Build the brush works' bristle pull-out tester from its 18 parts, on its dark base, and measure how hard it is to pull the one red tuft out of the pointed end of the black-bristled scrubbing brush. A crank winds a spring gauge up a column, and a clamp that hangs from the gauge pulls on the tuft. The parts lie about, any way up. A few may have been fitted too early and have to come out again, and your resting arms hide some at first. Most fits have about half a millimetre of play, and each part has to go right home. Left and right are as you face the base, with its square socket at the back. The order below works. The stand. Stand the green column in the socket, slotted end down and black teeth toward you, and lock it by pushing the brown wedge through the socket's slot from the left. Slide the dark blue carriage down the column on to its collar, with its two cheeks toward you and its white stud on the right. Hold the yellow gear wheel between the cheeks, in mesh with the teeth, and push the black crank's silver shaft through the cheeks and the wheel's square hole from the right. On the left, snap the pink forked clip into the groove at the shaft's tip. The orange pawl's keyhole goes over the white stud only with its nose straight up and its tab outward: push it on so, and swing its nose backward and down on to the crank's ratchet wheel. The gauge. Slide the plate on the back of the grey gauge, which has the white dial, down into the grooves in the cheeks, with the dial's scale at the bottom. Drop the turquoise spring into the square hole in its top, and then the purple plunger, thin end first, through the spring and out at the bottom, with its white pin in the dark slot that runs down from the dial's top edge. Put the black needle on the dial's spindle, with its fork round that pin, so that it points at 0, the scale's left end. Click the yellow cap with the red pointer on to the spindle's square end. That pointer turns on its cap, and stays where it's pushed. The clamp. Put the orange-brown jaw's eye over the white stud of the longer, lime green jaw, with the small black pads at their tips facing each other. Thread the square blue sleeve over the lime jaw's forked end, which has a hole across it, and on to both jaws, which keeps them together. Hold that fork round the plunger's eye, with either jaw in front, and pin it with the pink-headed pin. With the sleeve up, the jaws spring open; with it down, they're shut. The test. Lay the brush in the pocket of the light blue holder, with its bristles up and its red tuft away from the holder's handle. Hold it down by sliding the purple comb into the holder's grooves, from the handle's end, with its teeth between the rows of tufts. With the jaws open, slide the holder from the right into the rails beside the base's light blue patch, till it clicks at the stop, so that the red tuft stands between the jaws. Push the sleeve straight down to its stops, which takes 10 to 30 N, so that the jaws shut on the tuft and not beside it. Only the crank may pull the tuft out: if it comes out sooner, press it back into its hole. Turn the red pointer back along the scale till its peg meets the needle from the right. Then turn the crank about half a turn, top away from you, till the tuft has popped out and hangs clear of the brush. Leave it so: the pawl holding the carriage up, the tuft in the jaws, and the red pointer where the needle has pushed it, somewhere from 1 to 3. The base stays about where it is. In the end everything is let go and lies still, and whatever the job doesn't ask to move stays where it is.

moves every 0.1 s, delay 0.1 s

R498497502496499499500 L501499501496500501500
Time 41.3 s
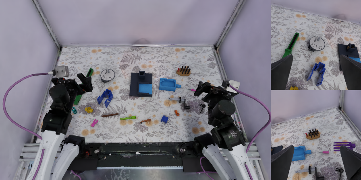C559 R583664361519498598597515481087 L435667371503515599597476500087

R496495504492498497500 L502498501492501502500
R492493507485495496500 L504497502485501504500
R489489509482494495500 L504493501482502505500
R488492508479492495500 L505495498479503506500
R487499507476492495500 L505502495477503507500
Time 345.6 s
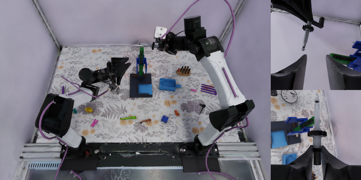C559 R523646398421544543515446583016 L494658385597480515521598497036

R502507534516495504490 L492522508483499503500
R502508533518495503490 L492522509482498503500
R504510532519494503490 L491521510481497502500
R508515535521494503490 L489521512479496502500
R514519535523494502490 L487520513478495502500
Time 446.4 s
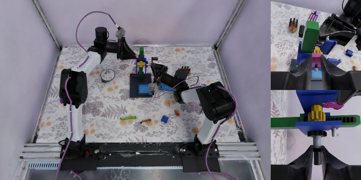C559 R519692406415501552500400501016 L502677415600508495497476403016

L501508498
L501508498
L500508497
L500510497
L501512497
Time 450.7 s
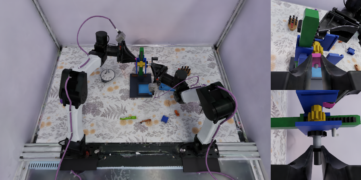C559 R519692406415501552500400501016 L501682413600507495497477403016

L500500500500500500490
hold
hold
hold
R501500501500500500524 L500500501500500500514
R503500502500501500524 L499500502500499500514
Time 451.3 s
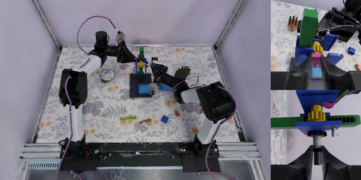C559 R519692406415501552500400501017 L501682413600507495496478402016

R503500502500501500521 L499499502500499500513
R511504508498506499500 L498497503
R518505510497508499500 L492495505502498500500
R522506508497508499500 L487495505502498500500
R534506500497508499500 L478494506502498500500
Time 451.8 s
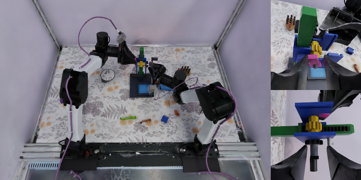C559 R516691403412499547500400499038 L502683413600507493495477403028

R545504493498508499500 L470494505
R543499496499508499500 L470494506501497500500
R543493503495510500500 L474492513499493502512
R541493507490510501500 L482488517497489504512
R539504511481512502500 L486485519492487506509
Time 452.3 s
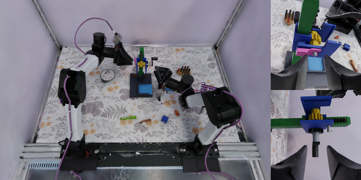C559 R524690397411499546500400499038 L497685412599508493495471405036

R537515515473514502500 L485486522488484507500
R529527518467514502489 L482487523484482508500
R526532521464515502489 L480491523481481509500
R526528523465517502492 L479492522479481509500
R526524523466518502500 L479493521478481508500
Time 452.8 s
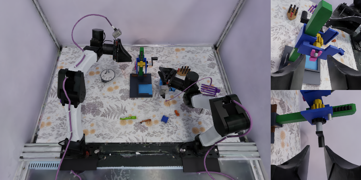C559 R529692397413508548504403523028 L495682416599514502508454412040

R527523521467520501500 L479495519477481508500
R527524519467521500500 L478495518476481508500
R527524516467521500500 L478494518477481507500
R527524513467521499500 L478493517478480507500
R527524510467522498500 L477494515478480507500
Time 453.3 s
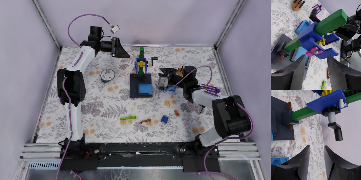C559 R531697399417522551510416553028 L491682419596524511525431432040

R526523507468522497500 L477493516478480507500
R525522502469522497500 L477492516479480506500
R525522499469522496500 L477493516479480506500
R526521496469522495500 L477495514478480506500
R527519494470522495500 L477495514479480506500
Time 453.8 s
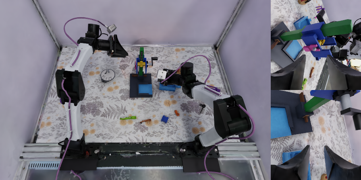C559 R532704399424539551518437575028 L487681420592534519539417461040

R528518491470523494500 L476495514479480506500
R529520488470523493500 L475496513479479506500
R529518485470523491500 L475496513480479506500
R530517483471523491500 L475497512480479507500
R531517480471523489500 L475497512480479507500
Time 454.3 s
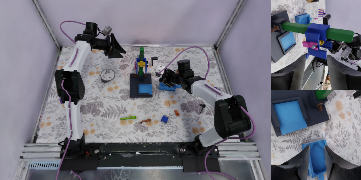C559 R534708395432556548530462587028 L483682421586545523548412494040

R532519478471524489500 L475498512480478506500
R533518475471524487500 L474500511480478506500
R533517473471524486500 L473501511480477506500
R535517471472524485500 L473500512482477507500
R536516469472523484500 L472501512482477507500
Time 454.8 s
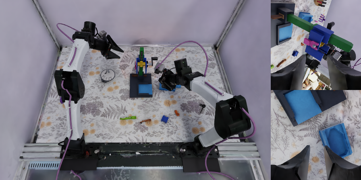C559 R537711388443572540544485589028 L479684421579557525550418529040

R538516467472523483500 L472502512482477507500
R538513466472523482500 L472504512482477507500
R538511465473523480500 L471505511482477507500
R539509463474523479500 L470506510482476508500
R540508461475523478500 L470506510483476508500
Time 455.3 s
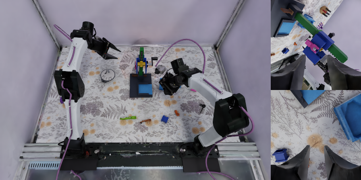C559 R541714378458586528559503581028 L474686421570567525544432559040

R541507460476523477500 L469506510483475508500
R542507460477522476500 L469507510484475508500
R542507461477522475500 L468509510484475509500
R541510464480520475500 L467510510484475509500
R540513468482518475500 L467511509484475509500
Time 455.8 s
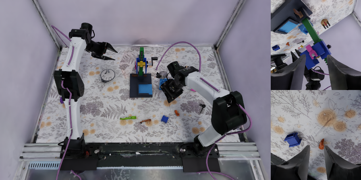C559 R546718367476596512575511566028 L469690421560577522531452582040

R536515475486513479500 L466512508484474509500
R534517479489510481500 L465512507485474510500
R532514482491507484500 L465513507485474511500
R529508486493505486500 L464515507485474511500
R526503491495504487500 L464517506486474511500
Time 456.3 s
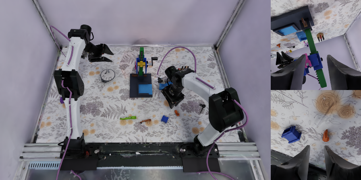C559 R550723361487599504582509556028 L463696421548586518511474596040

R525501493496503488500 L463519504486473512500
R525501493496503488500 L463521503486473512500
R525501493496503488500 L464523501486474512500
R524501492495503489500 L468516501490479511500
R520500492496502491500 L470516500492482510500
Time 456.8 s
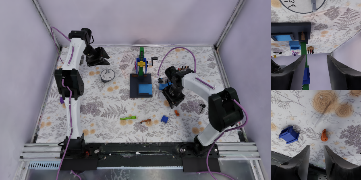C559 R551724361490599504583506555028 L458703421537592512488492599040

R516499493496502493500 L473515500494485509500
R510498495498501495500 L475515500495487508500
R505498497 L477508503498489508500
R501499499 L479503505501491507500
L481503505502493506500
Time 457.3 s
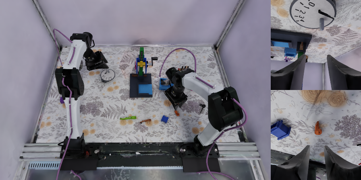C559 R556724359498600501584501554028 L455710419530595505475503597040

R498499501 L483504504502494506500
R498499501 L484501504503495505500
R498499501 L485497505504495505500
R498499501 L485494505505496505500
R498499501 L486489506506497505500
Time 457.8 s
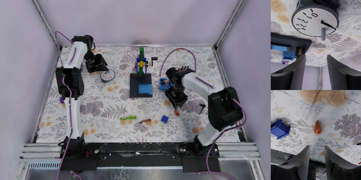C559 R556724359498600500584501554028 L454715418530596502472507596040

R498499501 L486487506506497505500
R498499501 L486485506506498505500
R498499501 L486485505506498505500
R498499501 L488485504506498504500
R498499501 L490485504505498503500
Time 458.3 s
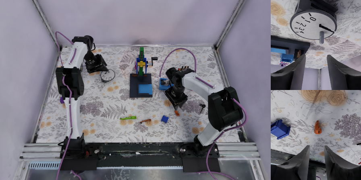C559 R556724359498600500584501554028 L453716418527596503471505595040

R498499502 L492488503504499501500
R499499502 L494495502
R499499501 L497501501
R499499501 L500503501
R498499501 L502503500
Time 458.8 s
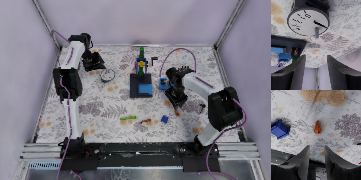C559 R556724359498600500584501554028 L450712419525597508469500595040

R499499501 L503503500
L503503500
L502503500
L502502500
L502503500
L502503500
L501503500
L501503500
L501503500
L501502500
L501502500
L501502500
L501502500
L500502500
R500509501500502500500 L500502500
R500517501499503500500
R500522500499504500500
R501523497498504499500
